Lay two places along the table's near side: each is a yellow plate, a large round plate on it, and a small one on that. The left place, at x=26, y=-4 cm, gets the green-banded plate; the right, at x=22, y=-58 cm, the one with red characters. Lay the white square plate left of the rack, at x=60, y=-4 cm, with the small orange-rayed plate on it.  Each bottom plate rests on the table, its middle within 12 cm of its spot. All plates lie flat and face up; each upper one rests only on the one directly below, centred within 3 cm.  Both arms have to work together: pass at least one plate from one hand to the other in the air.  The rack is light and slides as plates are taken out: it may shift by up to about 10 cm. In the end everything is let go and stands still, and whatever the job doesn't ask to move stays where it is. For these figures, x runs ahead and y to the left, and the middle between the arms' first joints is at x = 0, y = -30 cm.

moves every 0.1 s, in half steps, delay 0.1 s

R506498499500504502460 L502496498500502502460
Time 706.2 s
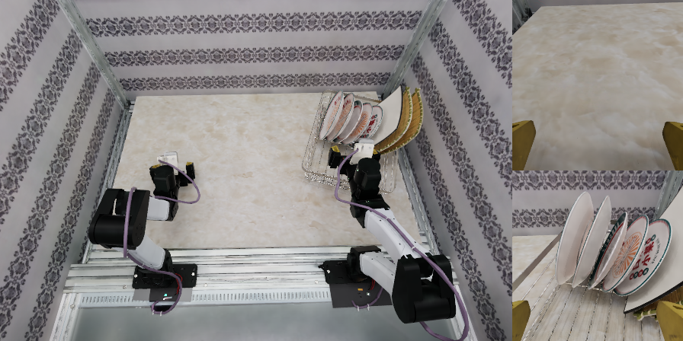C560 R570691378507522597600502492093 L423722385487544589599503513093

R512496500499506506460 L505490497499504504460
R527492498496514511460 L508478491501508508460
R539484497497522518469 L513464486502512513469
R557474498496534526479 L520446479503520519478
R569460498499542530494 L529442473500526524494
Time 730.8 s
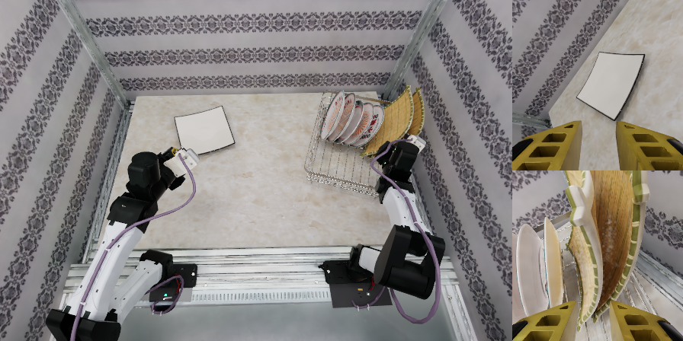C560 R607692382537540584580534450022 L444674362520545587563562453023

R519478518508502489500
R518472513508502489500
R517466509510504490500
R517464507508504489500
R515466507508504489500
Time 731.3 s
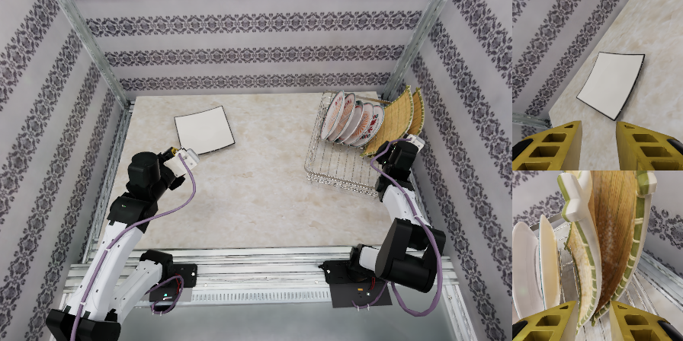C560 R607694384536540584580533450022 L444674362520545587563562453023

R515466507508504489500
R515468507508504491500
R513472504507502493500
R510480502505502495500
R506490501
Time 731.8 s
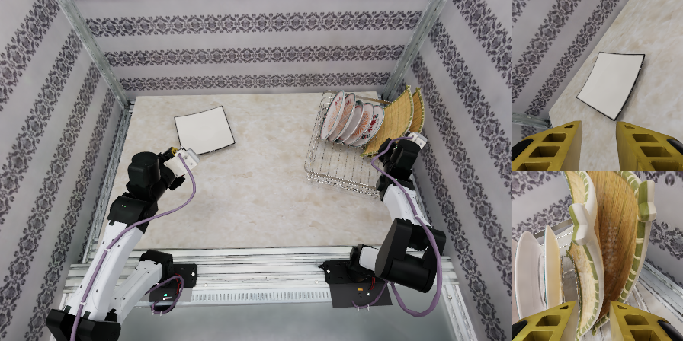C560 R608691385537536585581532451022 L444674362520545587563562453023

R500496500
hold
hold
hold
R507504509500502498500
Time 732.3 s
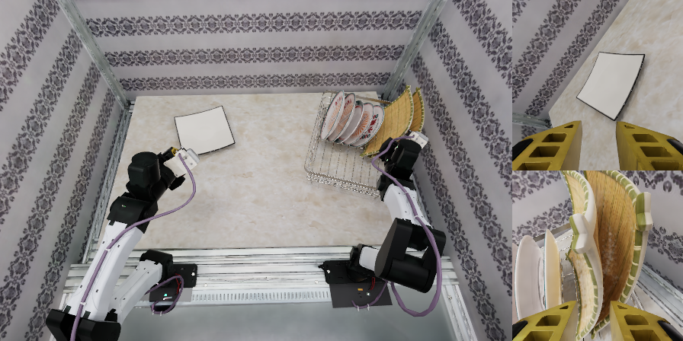C560 R609690385538536585581532451022 L444674362520545587563562453023

R510510522501502496500
R515516531
R515520533
R510512524
R508506522
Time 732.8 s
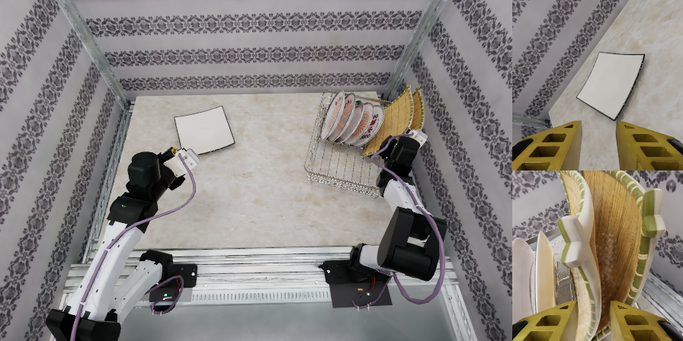C560 R611693389539535585581530450022 L444674362520545587563562453023

R509506520
R509512520
R507516515
R508514512
R506512511
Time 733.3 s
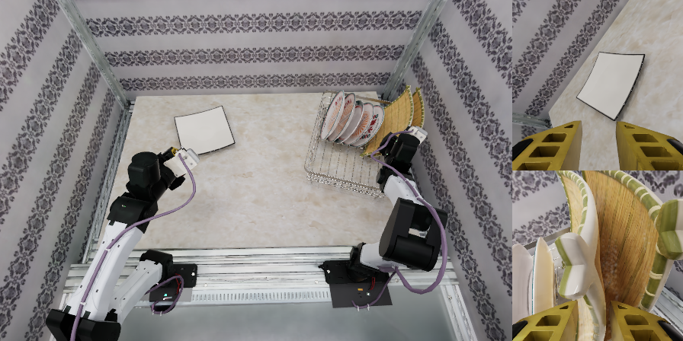C560 R612693392540534585581530450022 L444674362520545587563562453023

R507510509
R507512509
R505512505
R504512503
R504512501
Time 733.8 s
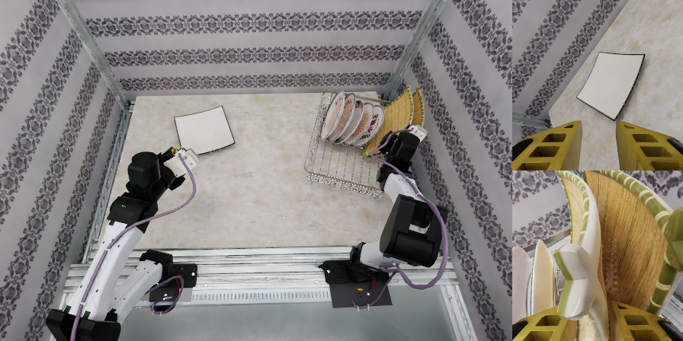C560 R613693393540533585581530450022 L444674362520545587563562453023

R504512501
R504512501
R502512502
R502510500498500502478
R504510499498500502478
R502506498498500502493
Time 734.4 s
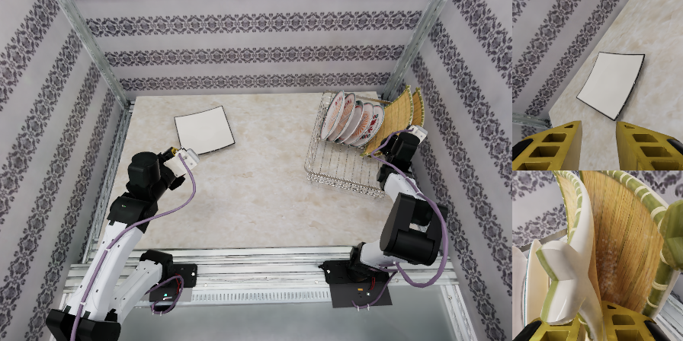C560 R614694393540534585581529450008 L444674362520545587563562453023

R500506498499500504493
R500506498499500504493
R500506498
R500506498
R500506498
R500506498
R500506498
R500506498
R500504498
R500504498
R500504498
R500504498
R500504498
R500504498
R504480503506500501493
R505454507513502498493
R509422508517502495493
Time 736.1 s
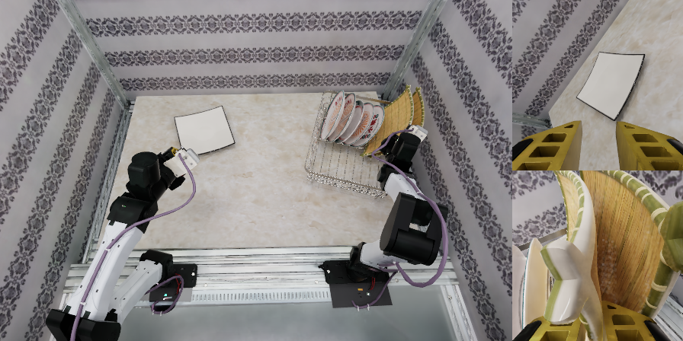C560 R614694393540534585582528450008 L444674362520545587563562453023

R512390510524502492493
R515362507524502490493
R517334505527502486493
R514340502531502485493
R508348503535502484493
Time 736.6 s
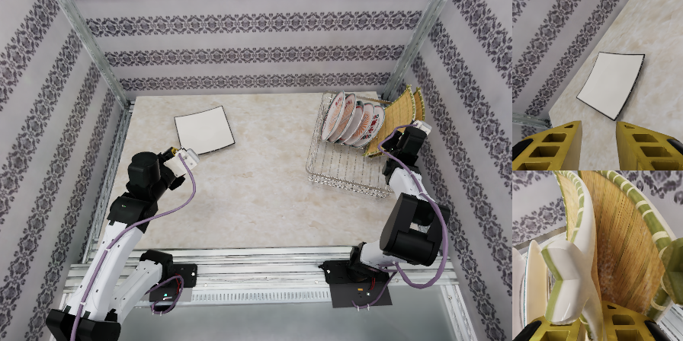C560 R616692394539541583582527449008 L444674362520545587563562453023

R505356505540502482493
R509328506538500478493
R509328506538500478493
R507332507540500479493
R503342509543500477493
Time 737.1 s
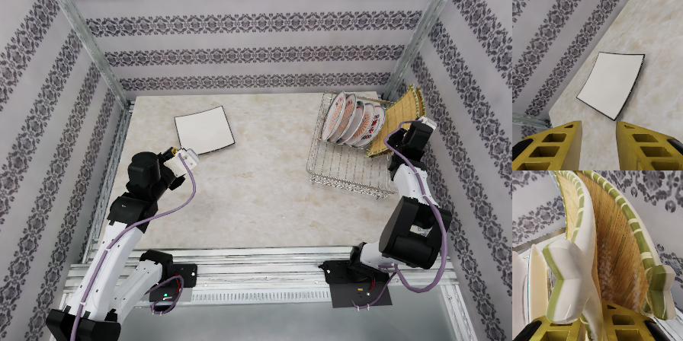C560 R617688393539543581581527447008 L444674362520545587563562453023

R505326507539498476493
R503336509537498476493
R500340510537498476493
R496354510539498474493
R499330506535496474493
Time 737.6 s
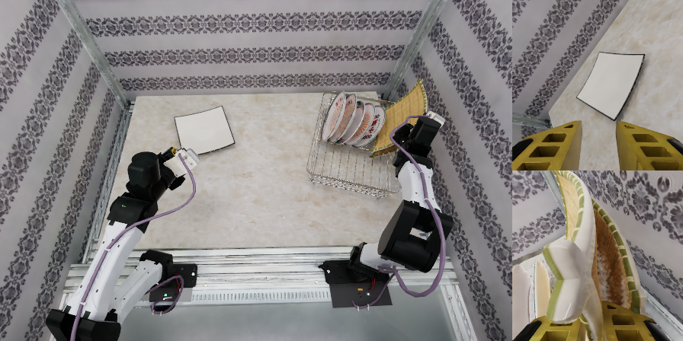C560 R619682392541542581580527446008 L444674362520545587563562453023

R499332508535496474493
R497336508537496472493
R495328503533494471493
R494350501529494473493
R498326498527494470493
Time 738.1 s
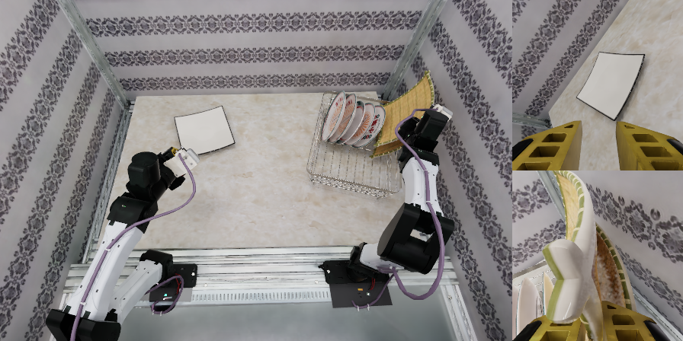C560 R621674393542540581579527445008 L444674362520545587563562453023

R496344499527494472493
R497332495524492470493
R490354496523492472493
R491348494521490473493
R489344494521490475493
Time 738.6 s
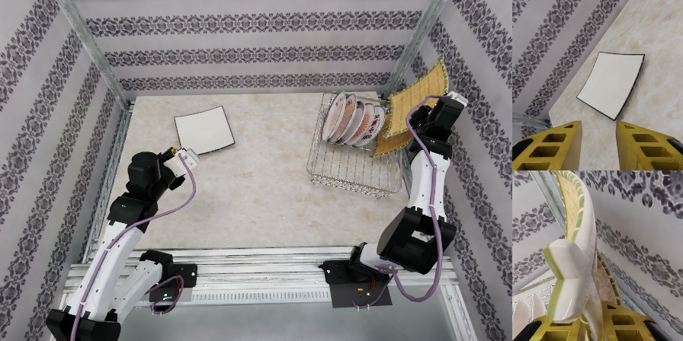C560 R623661392544538581579526445008 L444674362520545587563562453023

R483328493518488477493
R482352497520488477493
R476360498516488478493
R462374496511486486493
R449364491510484490493
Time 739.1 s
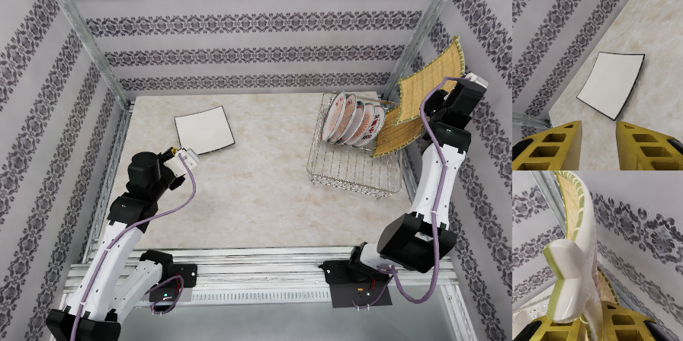C560 R623643391544535583580527446008 L444674362520545587563562453023

R423360485514480492493
R404366479515478494493
R388394481512474500493
R383418482511476504493
R394436482511478506493
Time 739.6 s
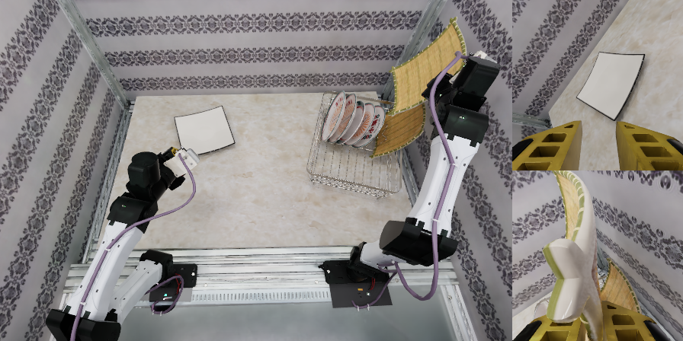C560 R612627387536537585582530452008 L444674362520545587563562453023

R394446478511480506493
R395442472515482507493
R394434468519484505493
R423424466524488500493
R428418459529492499493
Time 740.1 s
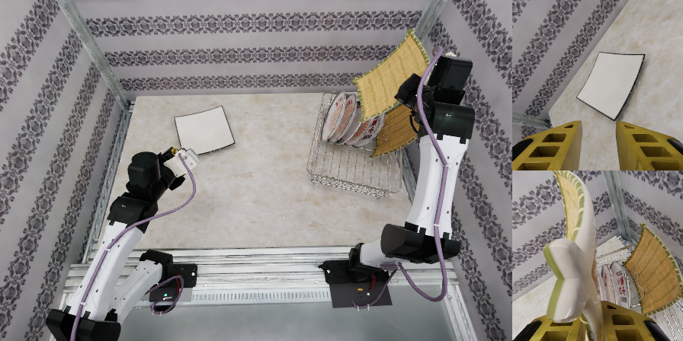C560 R593631387519549585583537459008 L444674362520545587563562453023

R427418453532492501493
R415424451532492503493
R432430460530490501493
R435452464526492504493
R436468469521494506493
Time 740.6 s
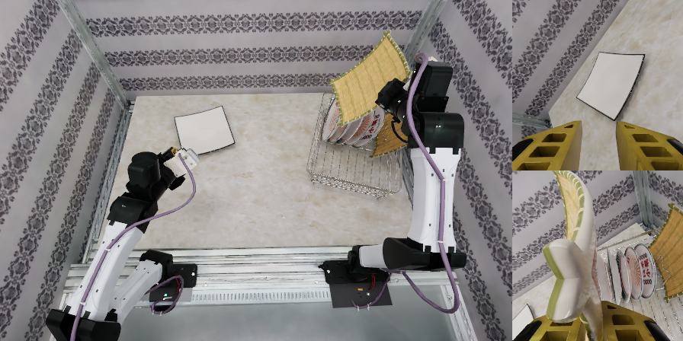C560 R578628381510548587583544466008 L444674362520545587563562453023

R425478467519492507493
R438462473523492506493
R444460470525494508493
R445464468527496509493
R433474464527494511493
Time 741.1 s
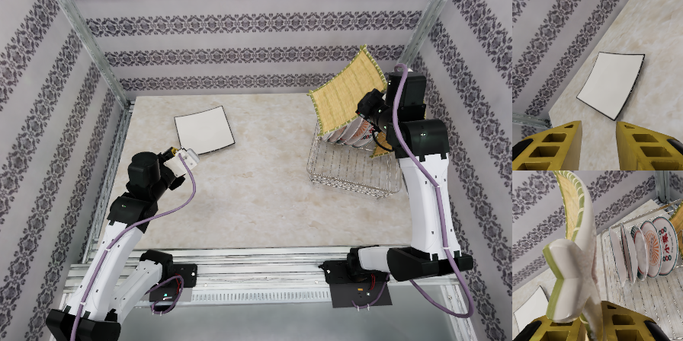C560 R566635377502553585581549467008 L444674362520545587563562453023

R446462474529494509493
R451458479530496513493
R448458483532496516493
R439470477531496518493
R448460483532494516493
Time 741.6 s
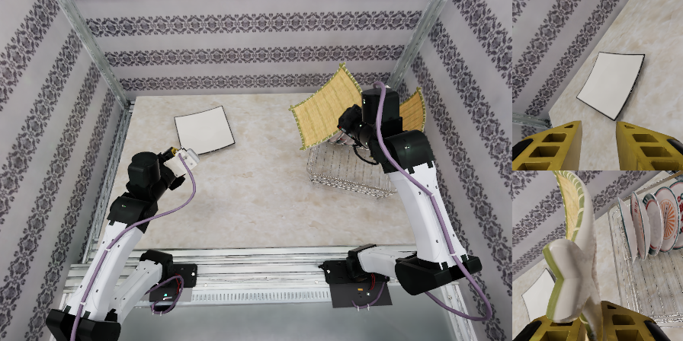C560 R554643372495557582579552469008 L444674362520545587563562453023

R450460485531496518493
R449460487531498520493
R438472483531496522493
R450462485531494520493
R451464488531496522493
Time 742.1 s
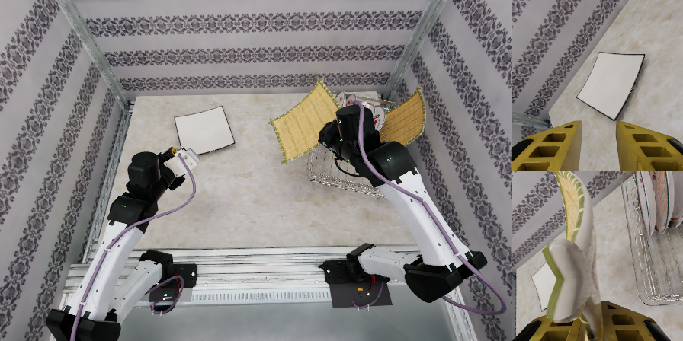C560 R542651367486559579577557471008 L444674362520545587563562453023

R449464489530498524493
R436474485530496527493
R449464489528496523493
R451466492528496525493
R447466491528498527493
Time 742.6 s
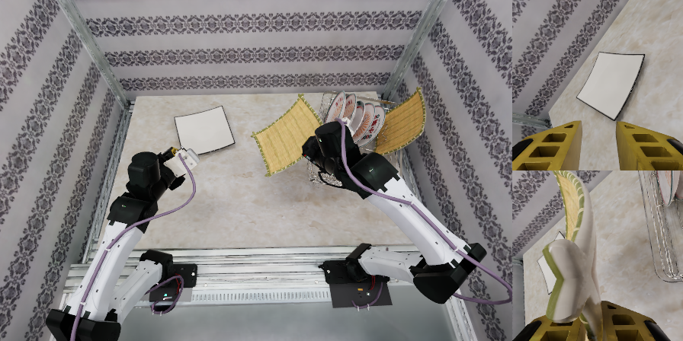C560 R532660362479561577574561472008 L444674362520545587563562453023

R433478487527494531493
R445466491526494527493
R446464493525496529493
R438464493527496533493
R423478489524492535493
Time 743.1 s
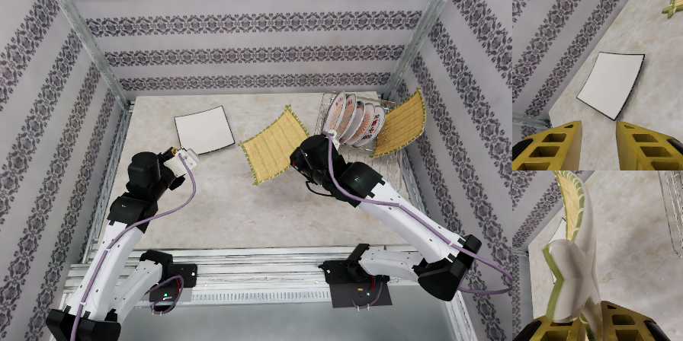C560 R524667359473561574571565472008 L444674362520545587563562453023

R441472492524494528493
R438470495523496530493
R429472498523494532493
R414488493521492534493
R432480496520494528493
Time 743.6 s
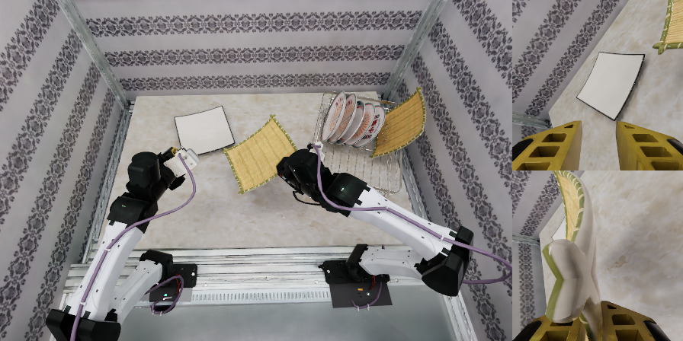C560 R513674355463558572564572474008 L444674362520545587563562453023

R428478496519494530493
R421474497521492534493
R408482492520490536493
R426476495519492530493
R422474493519492532493
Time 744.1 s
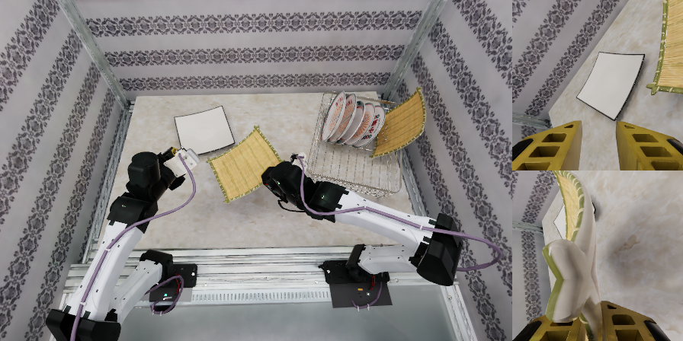C560 R502683352456558569560576474008 L444674362520545587563562453023

R416470492518490536493
R403478487518488540493
R399486485516488539493
R395484484516486539493
R397476484515486541493
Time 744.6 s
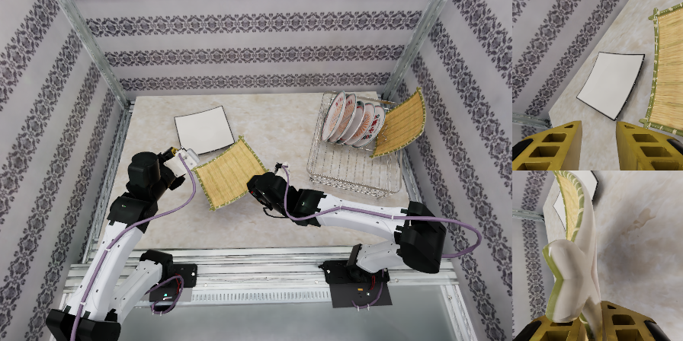C560 R492691350450556566555579474008 L444674362520545587563562453023

R393470484517486543493
R394470482517486545493
R394470482515484543493
R394472480515484543493
R394470480515484543493
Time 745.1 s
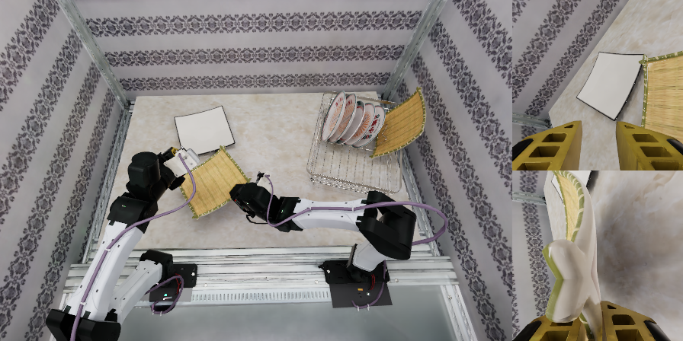C560 R476703348441553561548584474008 L444674362520545587563562453023

R390466481517484545493
R390464481516484547493
R389458483516486547493
R395442486518486548493
R405438488520488546493
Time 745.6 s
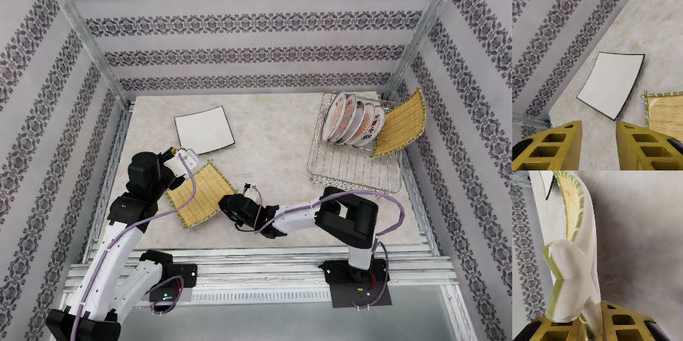C560 R465719346435552556545585472008 L444674362520545587563562453023

R419450486520488540493
R435442487518490536493
R447450487517490529493
R458460483516492523493
R460460483517492521493
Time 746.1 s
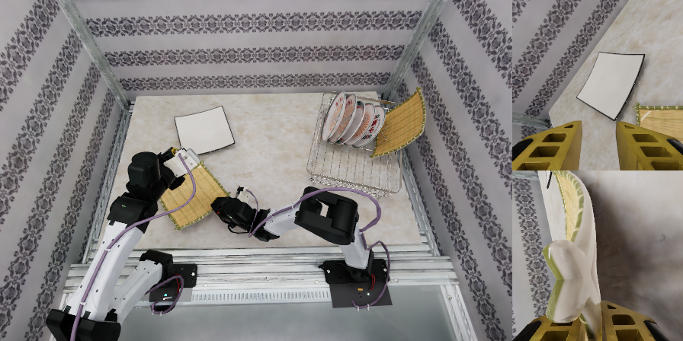C560 R458723347430545555537589474008 L444674362520545587563562453023

R467466482515492519493
R469472480513492517493
R471476481514492515493
R475480479514492513493
R477482478512492510493
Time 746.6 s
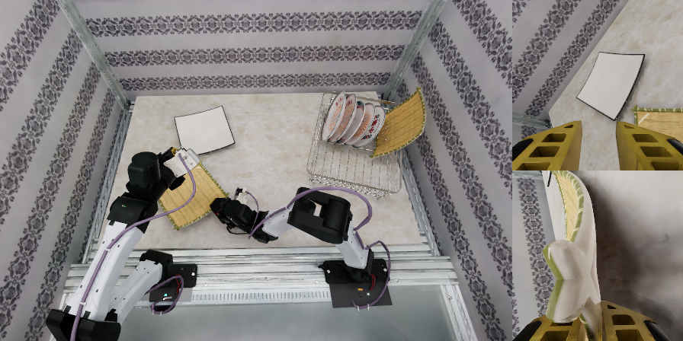C560 R457725347428542556533591475008 L444674362520545587563562453023

R479486478511490508493
R482490477511490506493
R484494477511492504493
R484492477511492504493
R486490477510492502493
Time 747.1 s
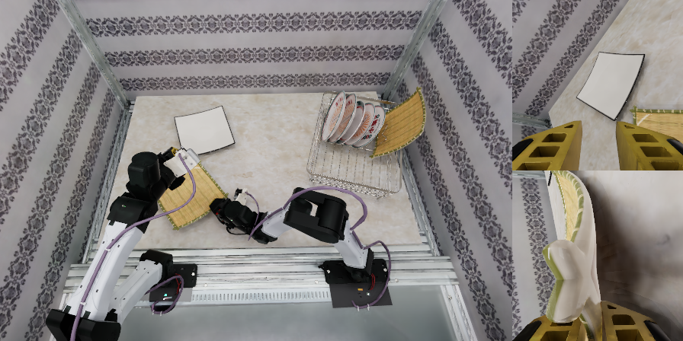C560 R456726347427539556531592476008 L444674362520545587563562453023

R486490475510492502493
R486490475510492502493
R486488475510492502493
R486488475510492502493
R488488478508492501493
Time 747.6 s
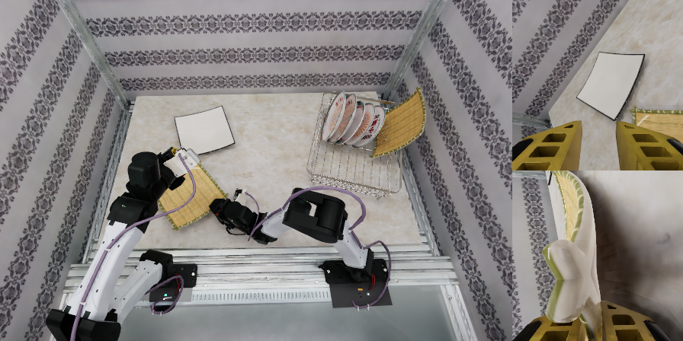C560 R456726347427539556531592476008 L444674362520545587563562453023

R491488484508492501493
R497488493508496501493
R500488502506498501493
R501488504
R499488504
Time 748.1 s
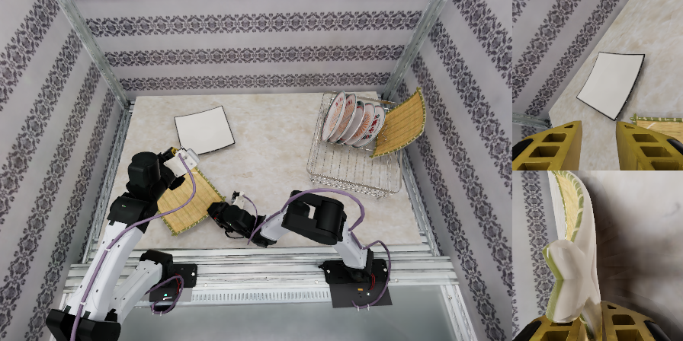C560 R454726344425538554533592480008 L444674362520545587563562453023

R499488504
R499490504
R499490504
R499490504
R499490504
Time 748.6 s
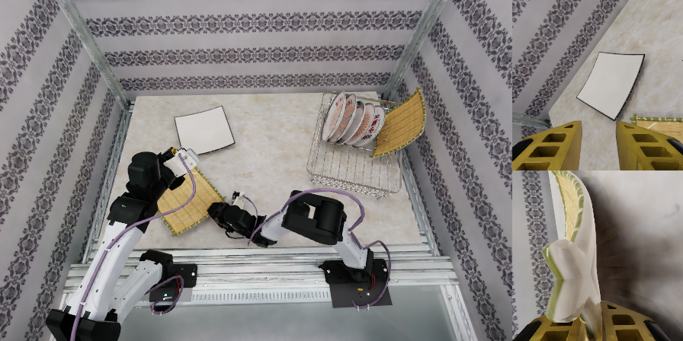C560 R455726344425538554533592481008 L444674362520545587563562453023

R498490502
R498490502
R500494500500500502514
R502500500500500500509
R512508492499500496506
R527526484496500487500
R545532475494500485500
